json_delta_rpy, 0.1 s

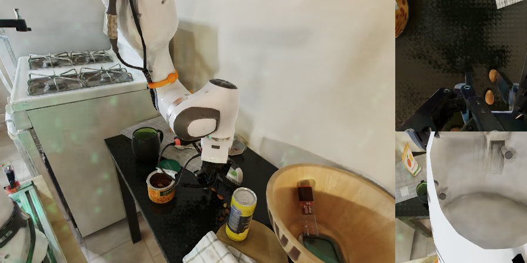R 489 -127 25, -2 0 -100, 99 -12 -2, 36. Camera 124 -424 537, 59 60 -54, 73 -68 5

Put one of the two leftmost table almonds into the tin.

{"arm": {"position": {"x": 0.1, "y": -0.4, "z": -0.1}, "grip": 0.40}}
